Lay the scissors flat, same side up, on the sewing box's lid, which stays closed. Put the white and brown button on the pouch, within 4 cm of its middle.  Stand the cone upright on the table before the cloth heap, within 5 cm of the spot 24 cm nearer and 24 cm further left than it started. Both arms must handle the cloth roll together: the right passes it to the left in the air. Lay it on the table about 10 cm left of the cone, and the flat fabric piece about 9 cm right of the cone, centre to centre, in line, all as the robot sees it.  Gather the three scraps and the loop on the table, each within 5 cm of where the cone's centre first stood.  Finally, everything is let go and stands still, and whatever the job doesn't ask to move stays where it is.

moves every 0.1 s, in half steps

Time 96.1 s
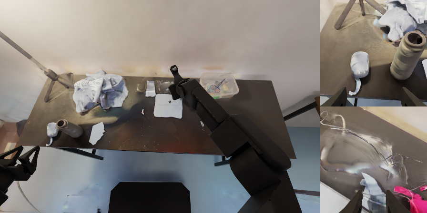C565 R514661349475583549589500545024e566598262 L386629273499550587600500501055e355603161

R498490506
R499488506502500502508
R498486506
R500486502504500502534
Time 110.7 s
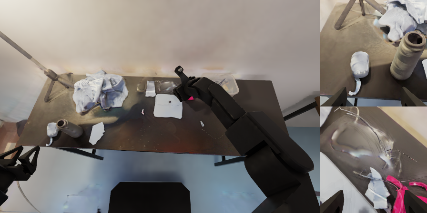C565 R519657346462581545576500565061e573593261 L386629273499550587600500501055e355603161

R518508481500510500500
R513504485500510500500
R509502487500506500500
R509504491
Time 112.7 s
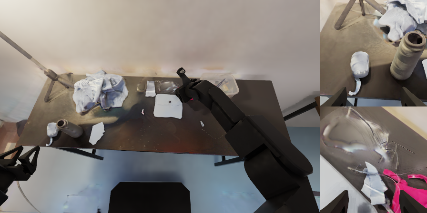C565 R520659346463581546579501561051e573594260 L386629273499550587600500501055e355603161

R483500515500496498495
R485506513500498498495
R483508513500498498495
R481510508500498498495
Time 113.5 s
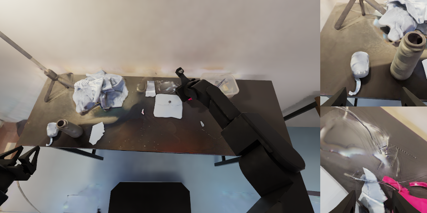C565 R519661348463581546579501561036e570595261 L386629273499550587600500501055e355603161

R486496505502498498495
R484496503500496498495
R484496503500496500495
R490496505502498500495
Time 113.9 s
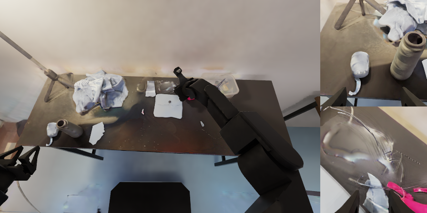C565 R517661348463581546578501562028e569594262 L386629273499550587600500501055e355603161

R502502502500500500495
R506504499498502498495
R504502500500502500495
R498498500500498502495
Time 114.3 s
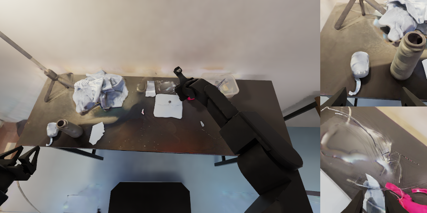C565 R517661349463581546578500562021e569594262 L386629273499550587600500501055e355603161

R500502498500500500495
R502500502500502500495
R500500498500500500495
R498500500500500500495
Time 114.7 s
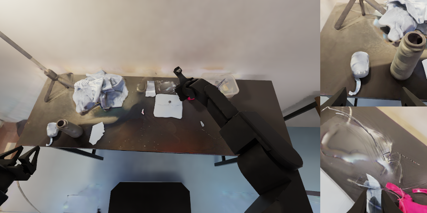C565 R517661349463581546579500562014e569594262 L386629273499550587600500501055e355603161

R498500498500500500495
R500500498500500500495
hold
hold
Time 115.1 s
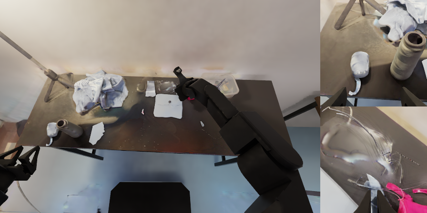C565 R517661349463581546578500562006e569594262 L386629273499550587600500501055e355603161

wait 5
R500506502
R500516502
R504520500
R502522498
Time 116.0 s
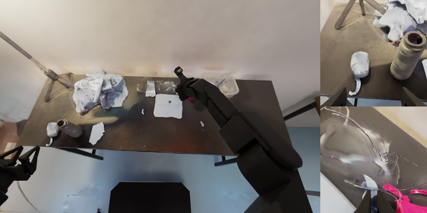C565 R518661349463580547579500562006e569594262 L386629273499550587600500501055e355603161

R496522496
R496520496
R497520494
R497518492
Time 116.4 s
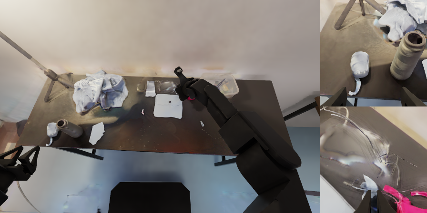C565 R517662350463580547579500562006e568594263 L386629273499550587600500501055e355603161

R497518492
R497514492
R499512492
R499512492
R499510492
R499510492
R499508492
R499508492
R499506494
R490506497
R482506498
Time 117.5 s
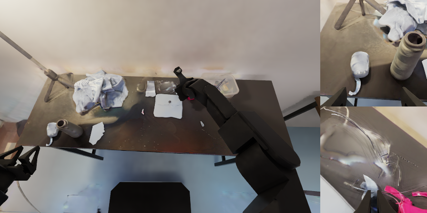C565 R517662350463580547579500562006e568595263 L386629273499550587600500501055e355603161

R474504502
R474504504
R477500508
R481498510
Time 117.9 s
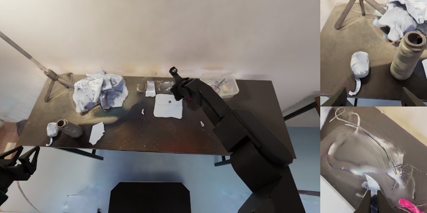C565 R512662350463580546578501562006e565595265 L386629273499550587600500501055e355603161

R483498511
R485496511
R489496511
R489496511
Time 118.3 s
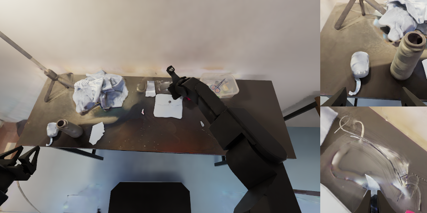C565 R509663352463581546578501562006e562595266 L386629273499550587600500501055e355603161

R487498511
R487496511
R493496509
R498496506
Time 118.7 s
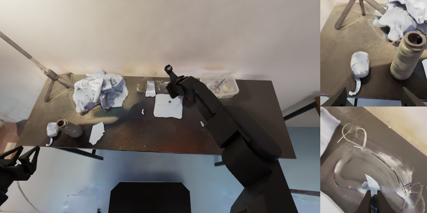C565 R507663353463581546579501562006e560595267 L386629273499550587600500501055e355603161

R502496504
R502496504
R502496504
R502496504
R502496504
R502496504
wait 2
R500500502
hold
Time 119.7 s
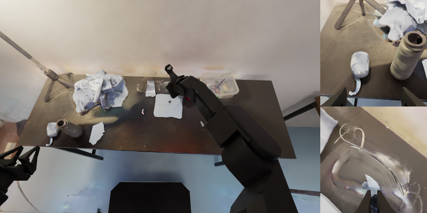C565 R508663353463581546579500562006e559594267 L386629273499550587600500501055e355603161

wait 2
R498502500
R498492498500496500500
R498484496
R502484494500494500540
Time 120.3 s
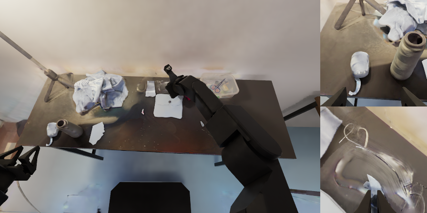C565 R507662352462581544577501564013e560594268 L386629273499550587600500501055e355603161

R503484490502494500540
R517488491502498500526
R519490494502498500506
R516498495
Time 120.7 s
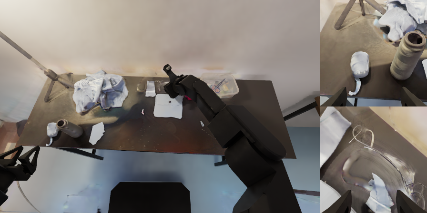C565 R507660351461581544575500566045e561594267 L386629273499550587600500501055e355603161

R510500497
R510500497
R510500497
R510500497
R510498499
R508500499
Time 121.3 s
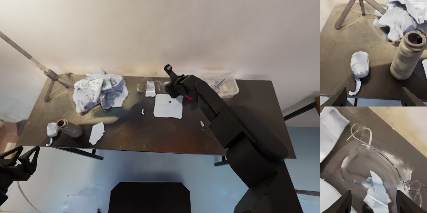C565 R508660351462581544575500566045e562593267 L386629273499550587600500501055e355603161

hold
hold
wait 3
R502508498
R504518498
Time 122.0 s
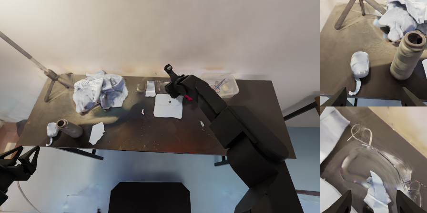C565 R507660351461580545575500566045e562594267 L386629273499550587600500501055e355603161

R506524497
R510532497
R504532496
R504532496
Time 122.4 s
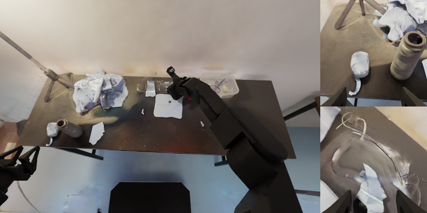C565 R511663351461580545576500565045e562594266 L386629273499550587600500501055e355603161

R494524498
R486520497
R486518497
R484516495
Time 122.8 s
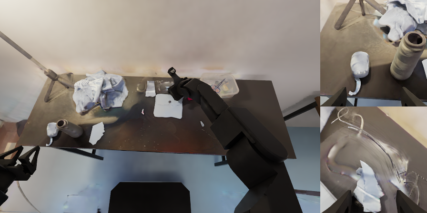C565 R511664351461580545575500566045e562594266 L386629273499550587600500501055e355603161

R482512495
R482512495
R482510495
R484508497
R484508495
R484508495
R482510495
R484512497
R484510497
R484508497
R484508497498498500495
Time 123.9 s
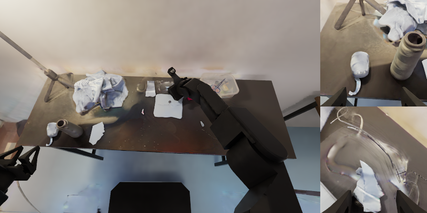C565 R511664351461580545576500565044e562594266 L386629273499550587600500501055e355603161

R484508497498498500495
R484508497498500500495
R486510497498500500495
R486508499498500500495
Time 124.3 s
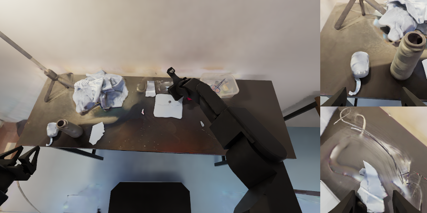C565 R510664351461581545575500566037e562594266 L386629273499550587600500501055e355603161

R490508497498500500495
R490506497500500500495
R490508497500500500495
R492508497498500500495
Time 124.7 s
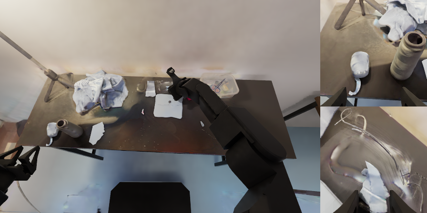C565 R510664351461581545575500566031e562595266 L386629273499550587600500501055e355603161

R492508495498500500495
R492506497498500500495
R492508497498500500495
R494506498500500500508
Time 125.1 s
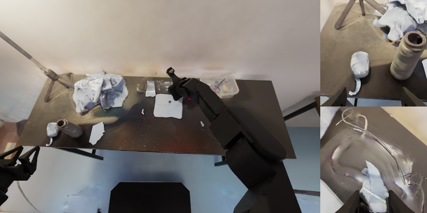C565 R510664351461581544575500566029e562595266 L386629273499550587600500501055e355603161

R494506498
R494508498
R492508497
R492506497
R494508496
R494506498
R492506497
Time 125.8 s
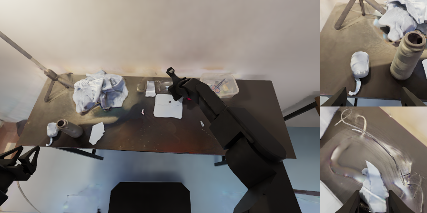C565 R510664351461581545576500566029e562595266 L386629273499550587600500501055e355603161

R494506498498498500514
R492504497498498500512
R492506495498500500507
R487504493
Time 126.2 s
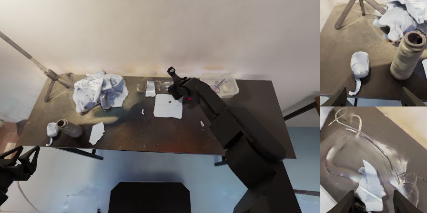C565 R511664352462581545576500565040e562594267 L386629273499550587600500501055e355603161

R489504493
R489506493
R486502497
R484500499
R480498502
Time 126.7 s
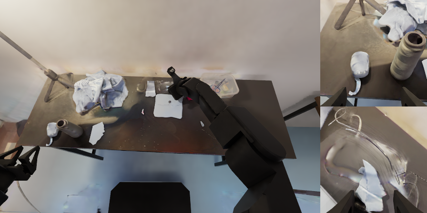C565 R511664352463581545576500565040e561594267 L386629273499550587600500501055e355603161

R478496504
R480494504
R480490504e492498505
R482490504
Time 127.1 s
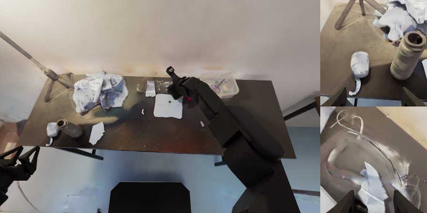C565 R509664352463582544576500565040e560594267 L386629273499550587600500501055e355603161

R484490503
R498494504
R508498505
R507496507
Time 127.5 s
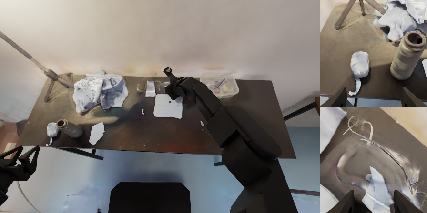C565 R507664351461581544575501566040e559595268 L386629273499550587600500501055e355603161

R507496507
R508494505
R508492505
R508492505
R508492505
R508490505
R508490505
R508490505
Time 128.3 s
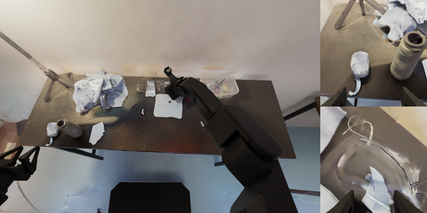C565 R507664351461581543575501566040e559595268 L386629273499550587600500501055e355603161

R507490507
R505490506
R505492506
R506494504
R506496504
R506496502
R506498502
R504498502
R502500502
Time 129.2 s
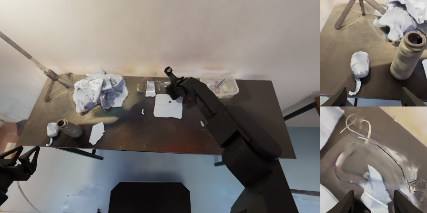C565 R508664351461581544575501566040e560594267 L386629273499550587600500501055e355603161

hold
R500502502
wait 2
R500504502
R500504502
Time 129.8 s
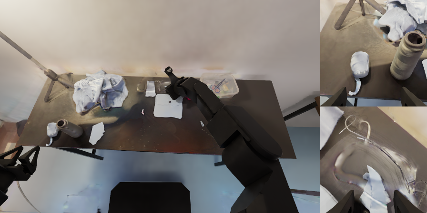C565 R508664352461581544576501565040e560594267 L386629273499550587600500501055e355603161

R498504502
hold
R498514500
R496516500
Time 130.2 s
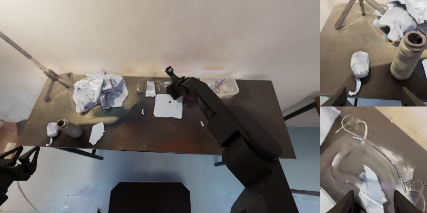C565 R509664352461581544575501566040e560594268 L386629273499550587600500501055e355603161

R494516496
R493512493
R491510493
R491510493
R491510493
R491510493
R491510493
R491510493
R491510493
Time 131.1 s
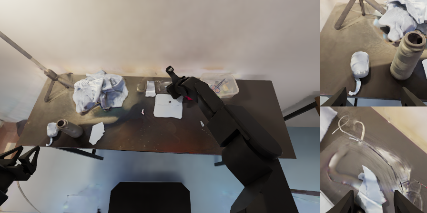C565 R509664353461581545576500565040e559594268 L386629273499550587600500501055e355603161

R491508493
R491508493
R491508493
R491508493
R491508493500498500495
R491508493500498500495
R491508493498498500495
R495508494498498500495
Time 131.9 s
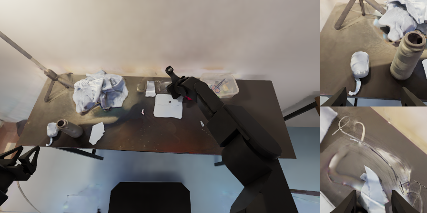C565 R509664353461581545576500565034e559594268 L386629273499550587600500501055e355603161

R493508493498498500495
R495508494498498500495
R496508496498500500495
R496508496498500500495
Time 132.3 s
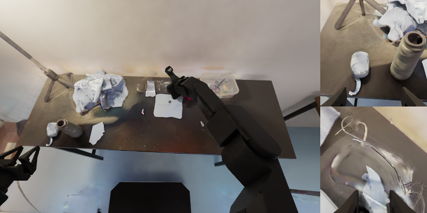C565 R508664353461581544575500566031e559594268 L386629273499550587600500501055e355603161

R496508496498500500495
R496508496500500500508
R496508496
R497508494
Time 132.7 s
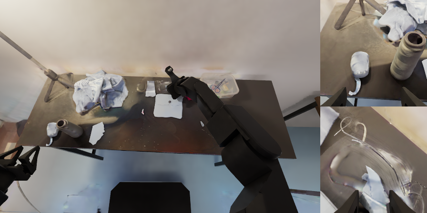C565 R508664353461581545576500565030e559594268 L386629273499550587600500501055e355603161

R497508494
R497508494
R497508494
R497508494
R497508494
R496490496
R496474496
R500452496
R510434499
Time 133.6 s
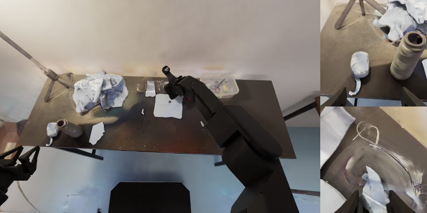C565 R506661350462582542575501567030e560594267 L386629273499550587600500501055e355603161

R522448504
R517464511
R509476513
R509478513
R509478513
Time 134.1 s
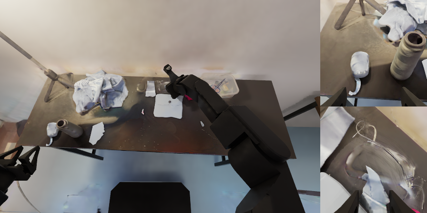C565 R507659350462582542575500567030e563593266 L386629273499550587600500501055e355603161

R509478513
R509480511
R510488505
R508496503
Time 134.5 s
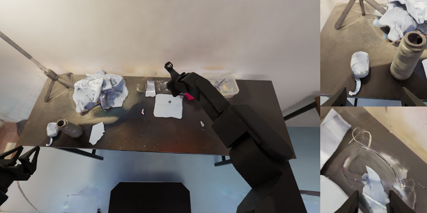C565 R508656351462581544575500566030e564592267 L386629273499550587600500501055e355603161

hold
hold
hold
R472498504498504500500
R439498505498508500500
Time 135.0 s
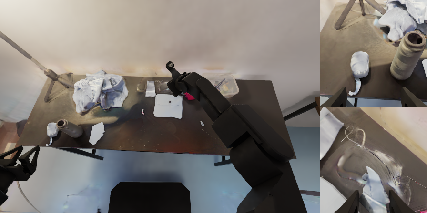C565 R509656352465582545578499562030e563592267 L386629273499550587600500501055e355603161

R403494504502504502500
R410494496
R418498493500498504500
R432502500498508500500
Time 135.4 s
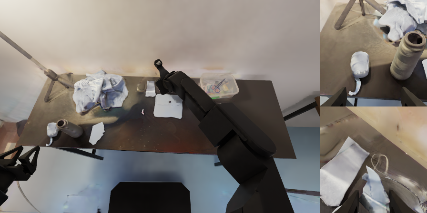C565 R496655354466581547581500559030e555594269 L386629273499550587600500501055e355603161

R414502501498506500500
R422502495
R430502498500500500500
R439504505500508498500e443514507
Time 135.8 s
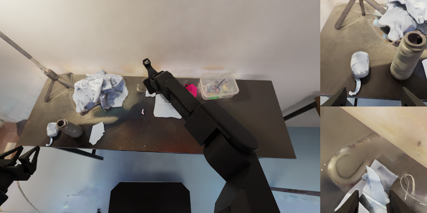C565 R485654354468581549583499555030e546596272 L386629273499550587600500501055e355603161

R423504504500508500500e431514508
R422500495
R443518491498500500500
R468530497
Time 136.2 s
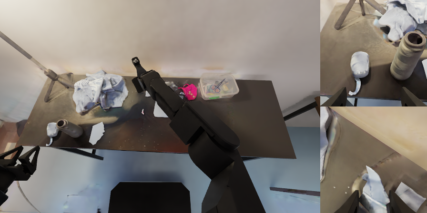C565 R473654356468580551585500553030e537597273 L386629273499550587600500501055e355603161

R472536498496504498500
R460528493
R471520492
R485522493
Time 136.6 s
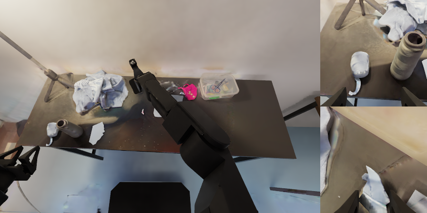C565 R470657356469580551586501551030e532597273 L386629273499550587600500501055e355603161

R493526493
R491528491
R483524491
R483526489
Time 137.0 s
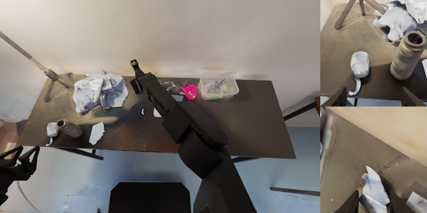C565 R470659357469580551587501550030e531597273 L386629273499550587600500501055e355603161

R485530489
R487526487
R487522485
R485518485
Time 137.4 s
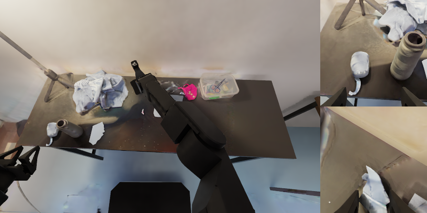C565 R470660357469580551587501550030e530597273 L386629273499550587600500501055e355603161

R485516485
R485518485
R487514489
R495508494
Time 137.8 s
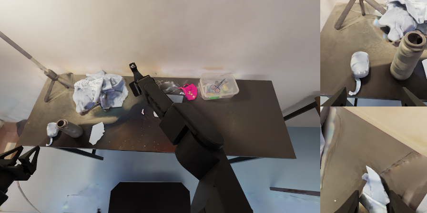C565 R469662355469581550586501551030e529598273 L386629273499550587600500501055e355603161

hold
hold
hold
R500500500500502500514
R502500500500502500510
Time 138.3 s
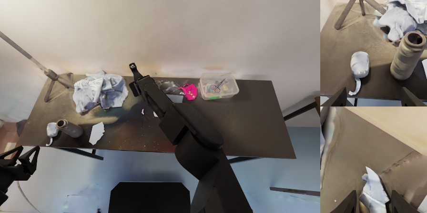C565 R469663355470581550586501551038e528598273 L386629273499550587600500501055e355603161

R498500500500500500505
hold
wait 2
R500468500
R502438500
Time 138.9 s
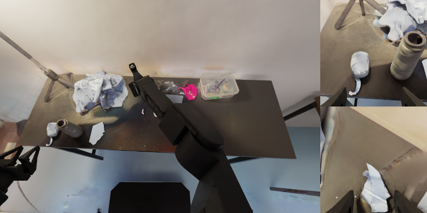C565 R468661354471582549586501551041e530598273 L386629273499550587600500501055e355603161

R528438498504492502500
R568458500506490502500
R592476502504496500500
R593486496500496500495
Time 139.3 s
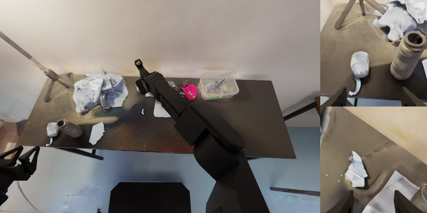C565 R479654353468582548583499556040e543597272 L386629273499550587600500501055e355603161

R573492486500490504495
R577492486502492502495
R589492489500494502495
R589490491500494502495
